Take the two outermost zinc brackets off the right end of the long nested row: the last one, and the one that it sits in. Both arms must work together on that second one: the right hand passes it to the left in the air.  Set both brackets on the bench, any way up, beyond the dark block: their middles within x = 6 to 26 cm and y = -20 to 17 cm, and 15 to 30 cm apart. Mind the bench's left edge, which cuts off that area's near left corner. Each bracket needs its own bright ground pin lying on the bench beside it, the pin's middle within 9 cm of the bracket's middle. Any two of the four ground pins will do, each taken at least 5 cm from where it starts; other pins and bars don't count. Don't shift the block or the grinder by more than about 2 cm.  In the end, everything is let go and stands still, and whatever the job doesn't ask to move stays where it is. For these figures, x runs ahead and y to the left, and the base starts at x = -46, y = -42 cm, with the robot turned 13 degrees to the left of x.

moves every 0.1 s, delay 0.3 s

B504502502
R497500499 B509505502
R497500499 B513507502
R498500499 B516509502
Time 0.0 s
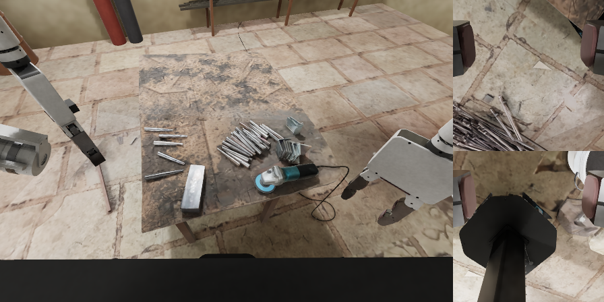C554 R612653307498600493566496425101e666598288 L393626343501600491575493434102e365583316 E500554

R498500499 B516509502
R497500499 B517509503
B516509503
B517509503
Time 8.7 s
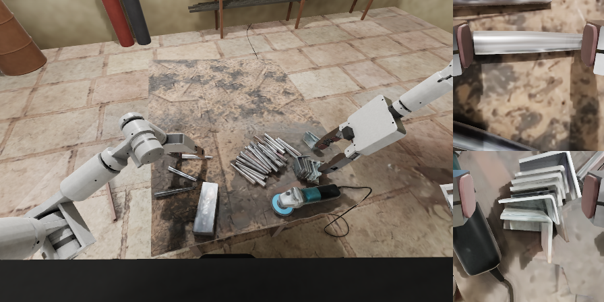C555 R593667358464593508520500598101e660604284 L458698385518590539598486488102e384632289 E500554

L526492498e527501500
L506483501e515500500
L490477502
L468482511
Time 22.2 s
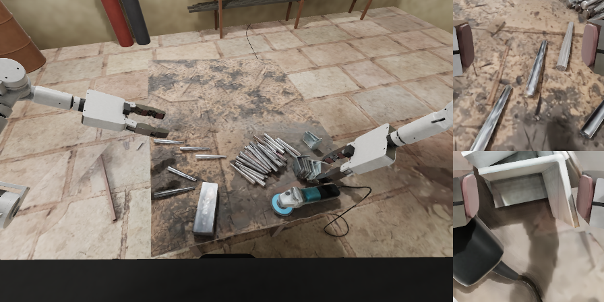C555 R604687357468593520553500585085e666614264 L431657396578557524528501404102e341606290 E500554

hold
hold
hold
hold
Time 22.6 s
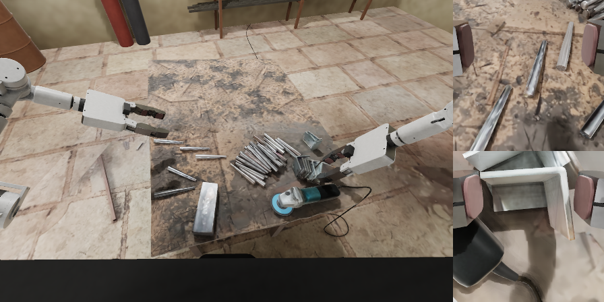C555 R604687357468593520553500585083e666614264 L431657396578557524528501404102e341606290 E500554

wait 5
R500500500500500500488
R500500500500500500488
R499500499500500500492
R499500499501500500489
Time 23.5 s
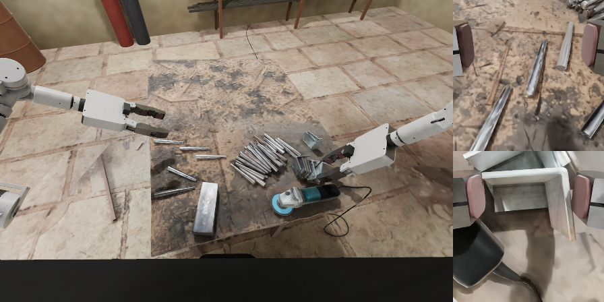C555 R604688357468593520553500585073e666614264 L431657396578557524528501404102e341606290 E500554

R499500498500500500491
R500500498500500500490
R500500499500500500485
R500500498500500500487
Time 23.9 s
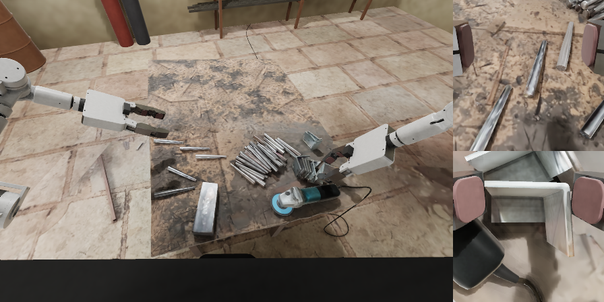C555 R603688356468593520552499585054e666614264 L431657396578557524528501404102e341606290 E500554

R499500498500500500475
R499501499500500500475
R500500500500500500475
hold
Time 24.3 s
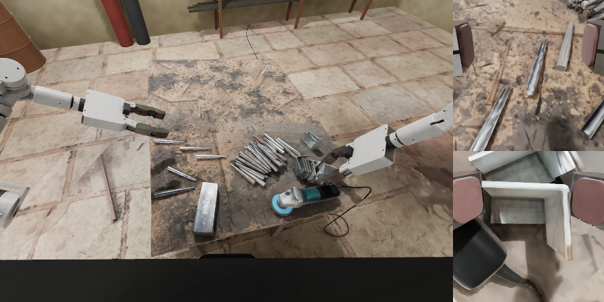C555 R603688356468593520552500585051e666614264 L431657396578557524528501404102e341606290 E500554

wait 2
R500495501
R501491503
R501481505
R502472505
R502464505
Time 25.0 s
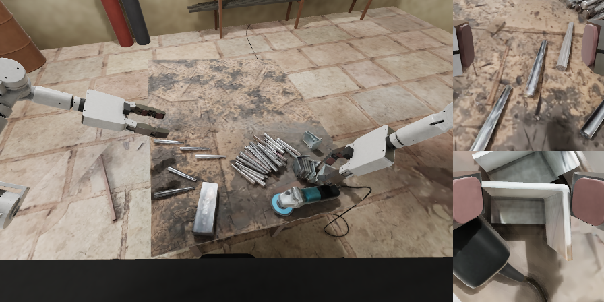C555 R603687356468593520552500585051e666613265 L431657396578557524528501404102e341606290 E500554

R502459504
R502464504
R502469504
R502479503
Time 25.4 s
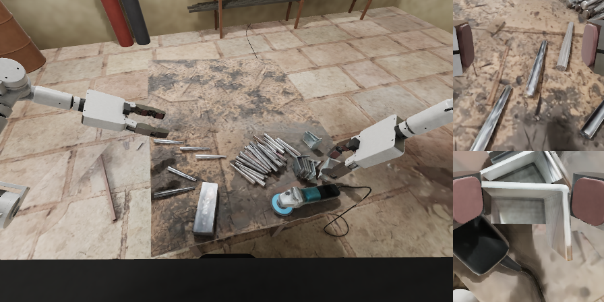C555 R604673357468593519552500585052e667609270 L431657396578557524528501404102e341606290 E500554

R501487503
R500494501
R500498500
hold
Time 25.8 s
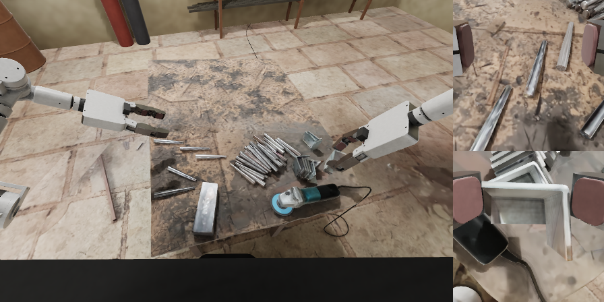C555 R604664358468593520552500585052e667605274 L431657396578557524528501404102e341606290 E500554

hold
R495498501
R489496502
R476493503
R465490504501499500490
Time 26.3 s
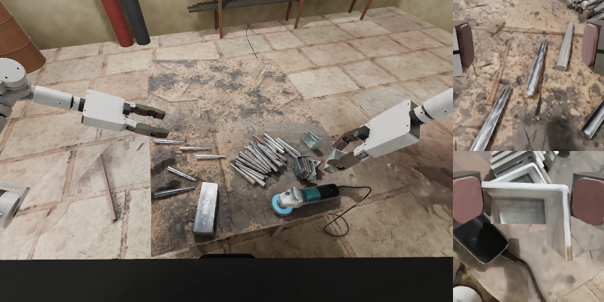C555 R604663358468593520553500585052e666605275 L431657396578557524528501404102e341606290 E500554

R455489505501498499490
R447489506500498499490
R443493507501497500490
R440498507501497500490
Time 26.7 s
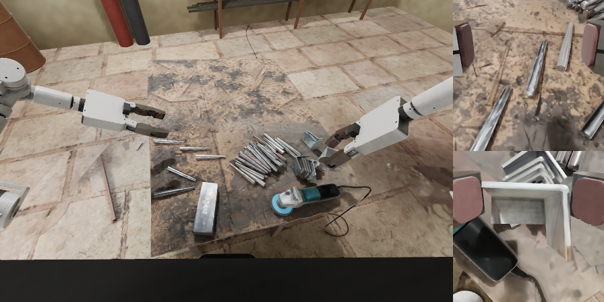C555 R591660360469593520553499585052e660605282 L431657396578558524528501404102e341606290 E500554

R439504506500497499490e457506528
R438507506e453507526
R437508506501498500490
R438509506501497499490
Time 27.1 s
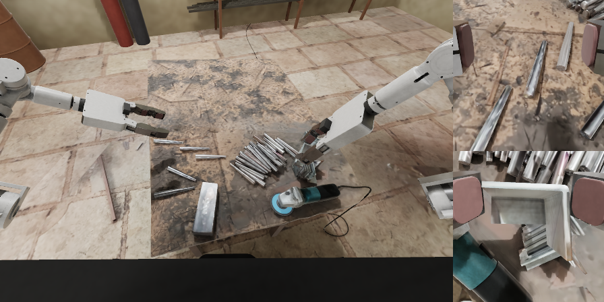C555 R566659363469593520550498587052e646605295 L431657396578558524528501404102e341606290 E500554

R438509505
R438509505500498499490
R439509505500497499490e448501513
R437508506e446500510
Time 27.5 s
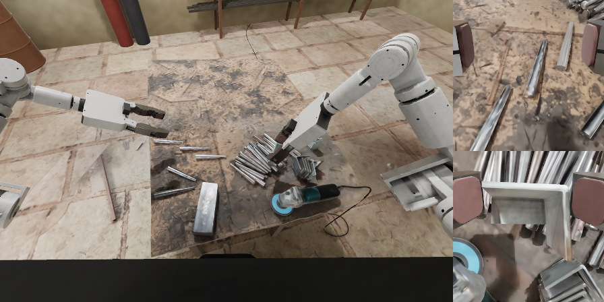C555 R540663366469593520548497588051e627606304 L431657396578558524528501404102e341606290 E500554

R437508505501498500490
R436508505501497500490
R439510505
R442511504500498499490
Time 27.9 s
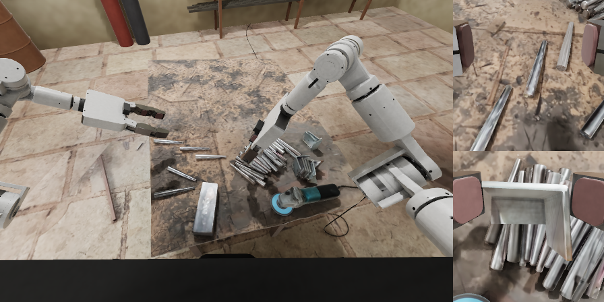C555 R514667369470593520545496589051e606605309 L431657396578558524528501404102e341606290 E500554

R453517503
R465524502
R477531500
R488537500
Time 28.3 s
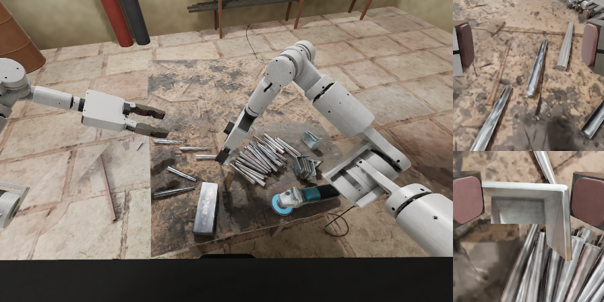C555 R490673372469593519543495590051e589602311 L430657396578558524529501404102e341606290 E500554

R493531498
R497523498
R498515499
R499510499
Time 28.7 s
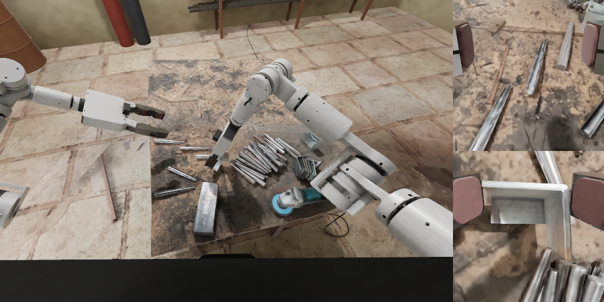C555 R484686373470593519543495590051e582603309 L431657396578558524528501404102e341606290 E500554

R500505499
hold
hold
hold
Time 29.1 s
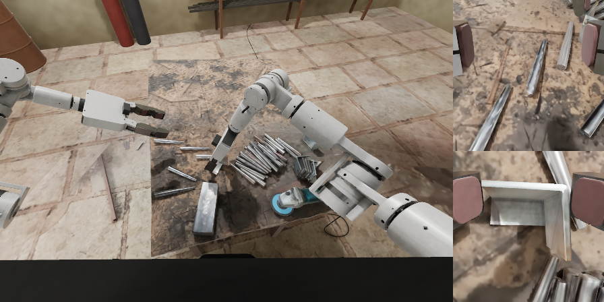C555 R483690373470593520543495590051e582605307 L431657396578558524528501404102e341606290 E500554

R500499500500499500509
R500498500
R500497500500500500525
R500497500500500500525
R500497500500500500537
R500496500500500500524
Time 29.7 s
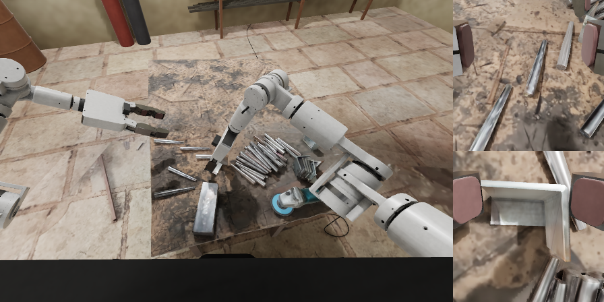C555 R483690373470593519542495591055e582606307 L431657396578558524528501404102e341606290 E500554

R503482499500500500516
R506469497501500500507
R511460497
R515457496e514483512
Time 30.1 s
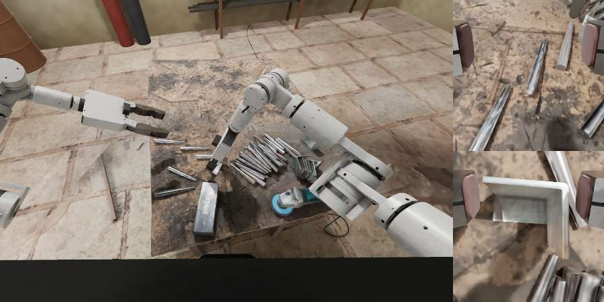C555 R484687372470593519542495591098e583604308 L431657396578558524528501404102e341606290 E500554

R531465496500498500500e526491509
R545477496500497500500
R557488496499497501500
R567496495499496500500
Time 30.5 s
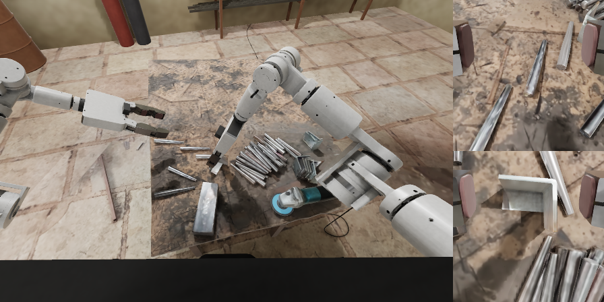C555 R491670370469593519540495591101e590601311 L430657396578558524529501404102e341606290 E500554

R573499495499496500500
R571499495500496501500e550517484
R571500494499496501500e547515481
R571499493499496501500
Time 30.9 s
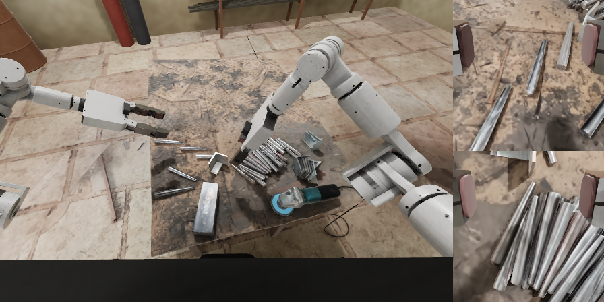C555 R518667367468593516534496594101e609605309 L431657396578557524528501404102e341606290 E500554

R573499495499497500500
R572500494499497500500
R570499494500496500500
R569499494499496500500
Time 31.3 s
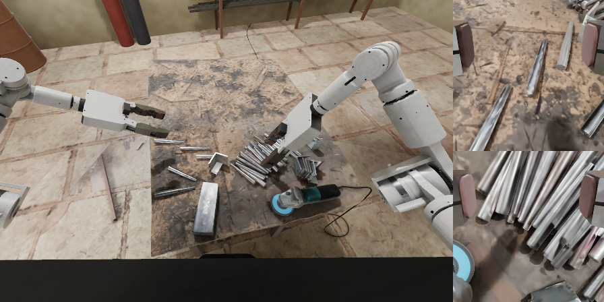C555 R547667364466593512527498596101e630609301 L431657396578557524528501404102e341606290 E500554

R559499495499498500500
R547499496499498500500
R531499497
R518499499
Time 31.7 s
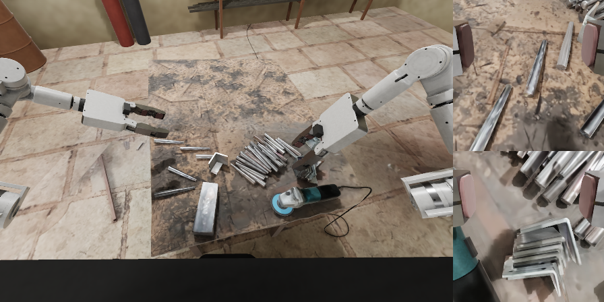C555 R576667361465593509522499598101e646608293 L431657396578557524528501404102e341606290 E500554

R509500499
R503500500
Re497503500
hold
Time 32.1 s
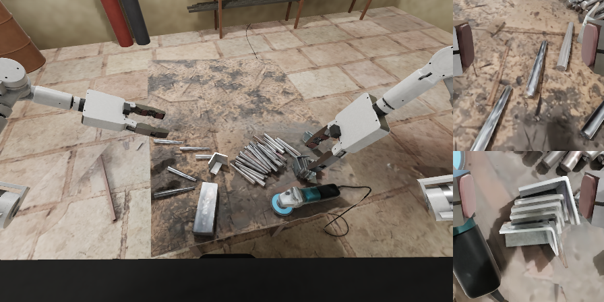C555 R584666360465593508520499598101e651607290 L431657396578557524528501404102e341606290 E500554

hold
hold
hold
R504501500500499498500
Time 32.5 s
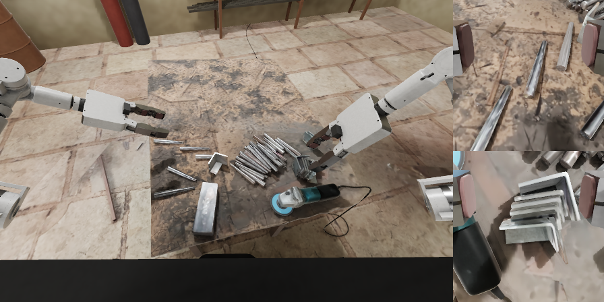C555 R585666360465593508520500598101e651607290 L431657396578557524528501404102e341606290 E500554

R508503499500497496500
R517509497498495492500
R525513497497494488500
R529515497497493485500
R530518496497492484500
R520520496498494489500
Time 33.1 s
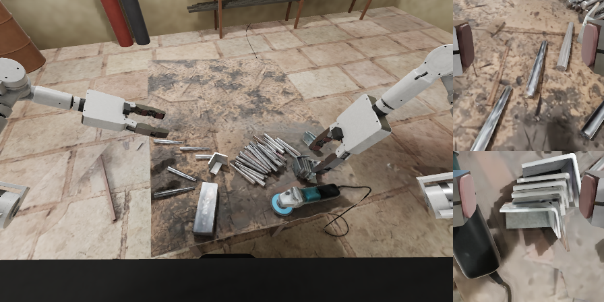C555 R592671358475597503514501599101e650605293 L431657396578557524528501404102e341606290 E500554

R510521497499497494500e490510500
R504519497499499497500e491513497
R497517497
R499509499
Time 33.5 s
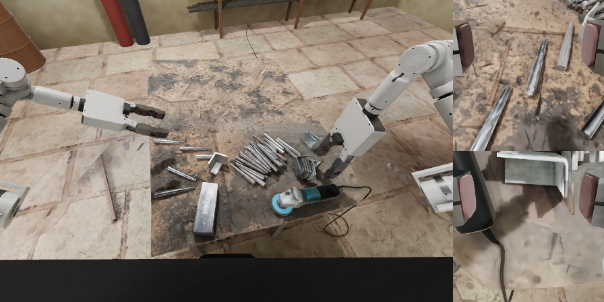C555 R601677357492600499506502600101e647602296 L431657396578557524528501404102e341606290 E500554

R500502499
hold
hold
R500500500
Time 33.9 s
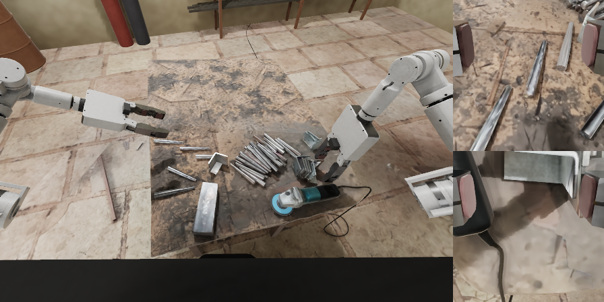C555 R601683356493600498505502600101e645606295 L431657396578557524528501404102e341606290 E500554

R500502500
R500502500
R500502499
R500502499
hold
R501502500e495506499
R501502500e494507499
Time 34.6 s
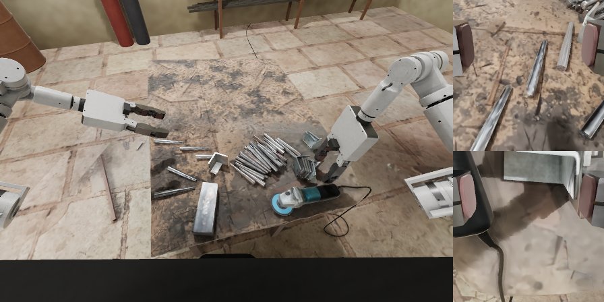C555 R601684356493600498505503600101e645607295 L431657396578557524528501404102e341606290 E500554

R498502499
R500502499
R500502499
hold
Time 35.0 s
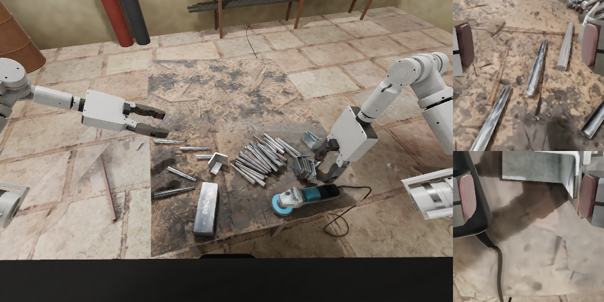C555 R601685356493600498505502600101e644608295 L431657396578557524528501404102e341606290 E500554

hold
hold
hold
hold
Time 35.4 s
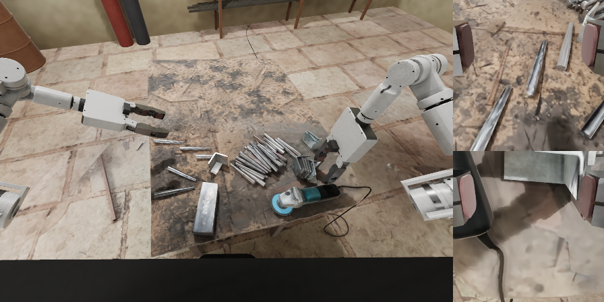C555 R601685356493600498505503600101e644609294 L431657396578557524528501404102e341606290 E500554

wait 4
R500500495500502500500
R501499490500505500500
R500499486500508500500
R500500484500510500500
R500499488500509500500
R501498492500507500500
R495495498500503500500
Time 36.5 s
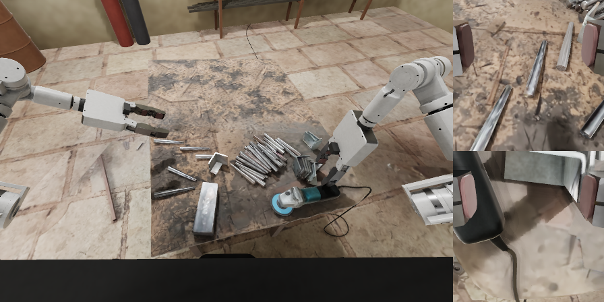C555 R601685351493600499516502599101e645611292 L431657396578557524528501404102e341606290 E500554

R490493503
R488494503
R488494503
R493496502
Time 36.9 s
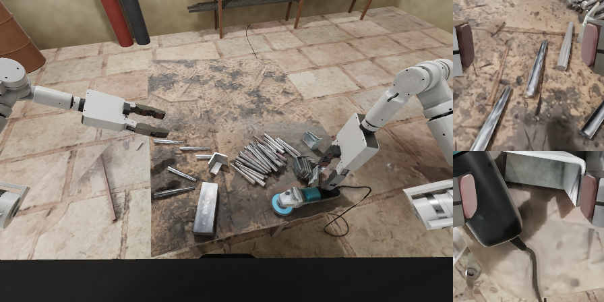C555 R600684349493600499522502597101e645612290 L431657396578557524528501404102e341606290 E500554

R498498501
hold
hold
R500500501500501502500
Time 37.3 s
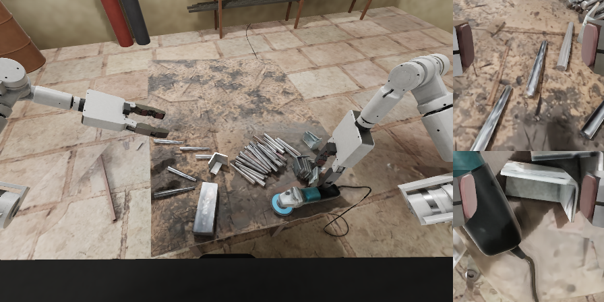C555 R597682350493600499522502598101e643612292 L431657396578557524528501404102e341606290 E500554

R500501502501502504500
R500501502503504507495
R501501503504505509495
R503502504504505510500
R502502504503505510495
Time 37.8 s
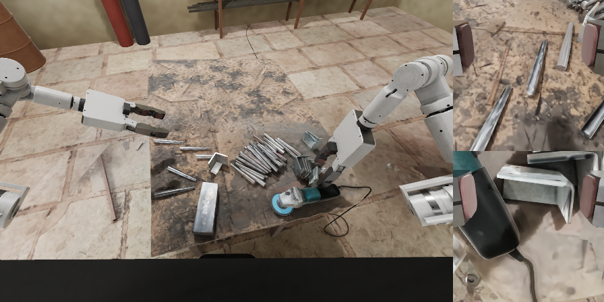C555 R596682351488599502525501597094e645613289 L430657396578557524529501404102e341606290 E500554

R503502502502504507494
R502501501502503504500
hold
hold
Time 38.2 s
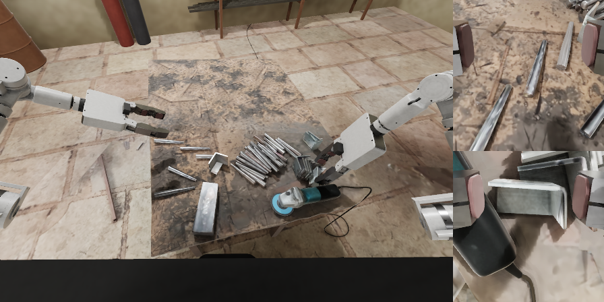C555 R596683352475597508531500595089e651617281 L431657396578557524528501404102e341606290 E500554

hold
hold
R501501501
R500502500
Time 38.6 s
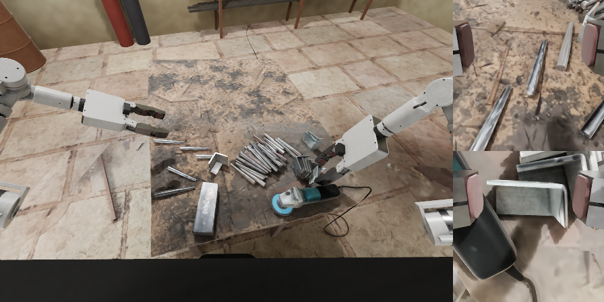C555 R597683352474596509532500595089e652618279 L431657396578557524528501404102e341606290 E500554

R500502500
R500502500
R500502500
hold
R499501500
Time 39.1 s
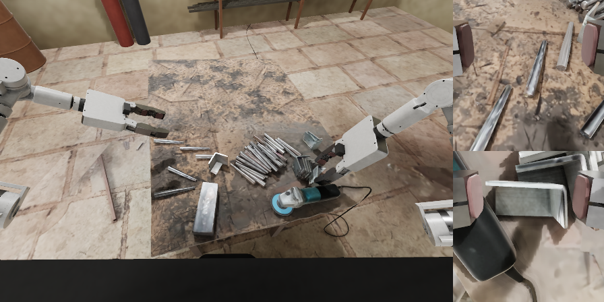C555 R596684352474596509532500595089e652619278 L431657396578557524528501404102e341606290 E500554

R499502500
R500502500
R500502500
R500502500
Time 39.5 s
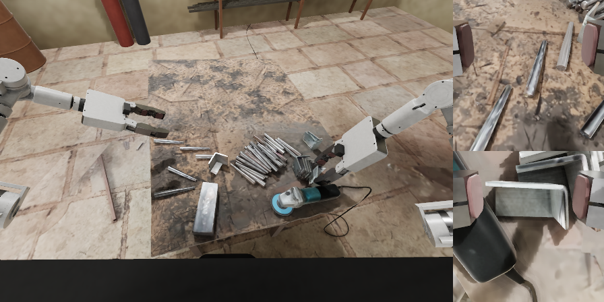C555 R596685352473596509533500595089e652619278 L431657396578557524528501404102e341606290 E500554

R499503500
R499502501500500501500
R500502500
R500500500
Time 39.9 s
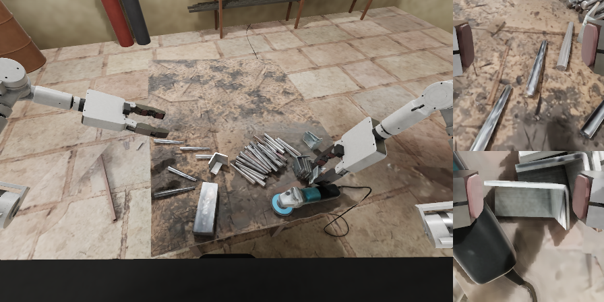C555 R596686353474596509533500595089e652619278 L431657396578557524528501404102e341606290 E500554

R500500500
hold
R500499500
R500498499
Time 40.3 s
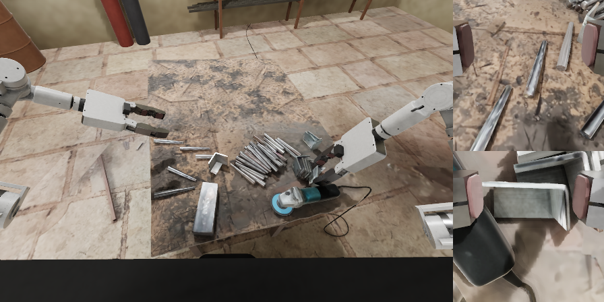C555 R596686353473596509533500595089e652620277 L431657396578557524528501404102e341606290 E500554

R500498500
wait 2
R500500499
R500500498
R499500498
hold
R500501499
R500502499
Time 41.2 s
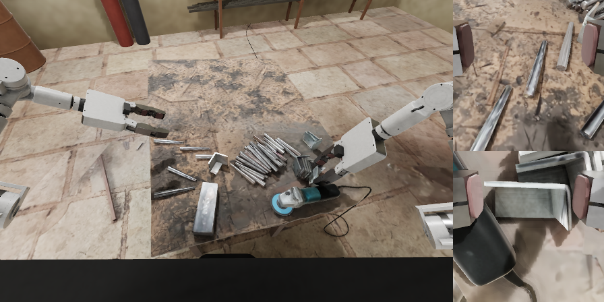C555 R596686352473596509532500595089e652620277 L431657396578557524528501404102e341606290 E500554

hold
R499501499
R499502500
R500500500
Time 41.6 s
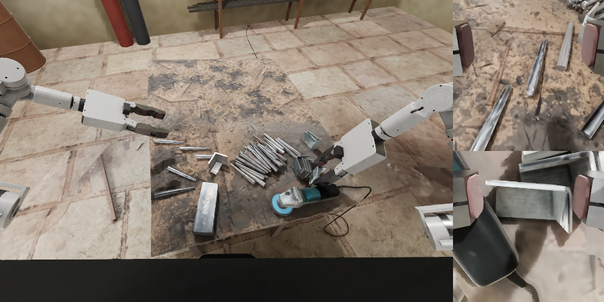C555 R596687352473596509532500595089e652620277 L431657396578557524528501404102e341606290 E500554

R500500500
hold
R500499500
R500498499
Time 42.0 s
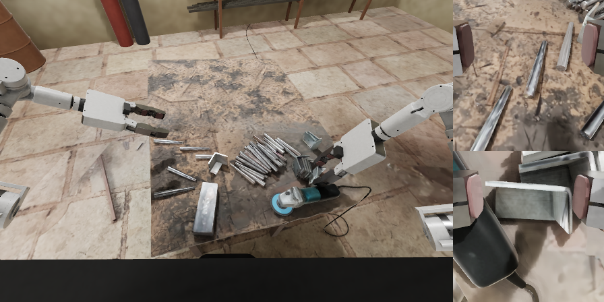C555 R596687352473596509532500595089e652620276 L431657396578557524528501404102e341606290 E500554

hold
R501500501500500500490
R501500501500500500490
R500500500500500500489
R500501500500500500487
R500501501500500500489
R500501501500500500489
R500501500500500500480
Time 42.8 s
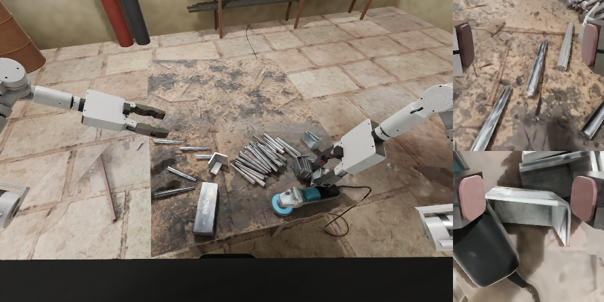C555 R596687352473596509533500595064e652620276 L431657396578557524528501404102e341606290 E500554

R500501500500500500486
R500502501500500500471
R500501501500500500471
R505500503500503500471
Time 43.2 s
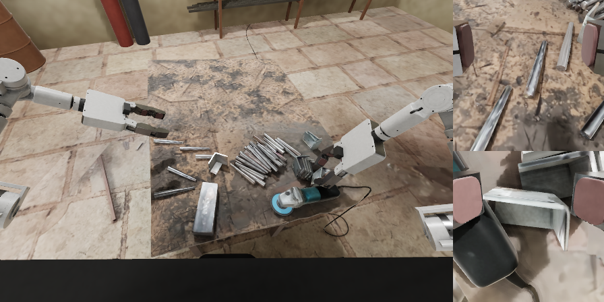C555 R596687352473596509533500594055e652620276 L431657396578557524528501404102e341606290 E500554

R509499506500506500490
R513499506500508500490
R516499507500509500490
R519499507500509500490
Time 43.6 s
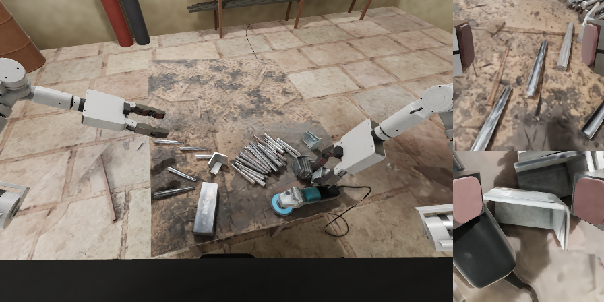C555 R597687353473596510536500593055e652620276 L431657396578557524528501404102e341606290 E500554

R521499507500510500490
R521500506500511500490
R521500507500510500490
R518500506500507500490
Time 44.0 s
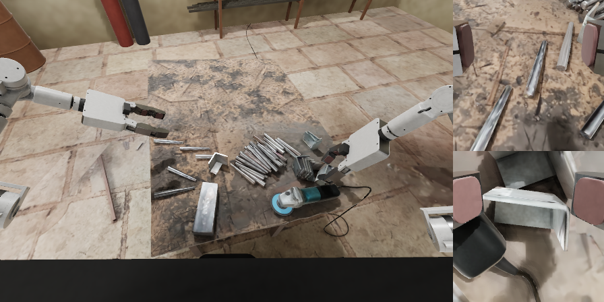C555 R605687356475596514549500587055e654620274 L431657396578557524528501404102e341606290 E500554

R513500504500505500490
R507500502500503500490
hold
hold
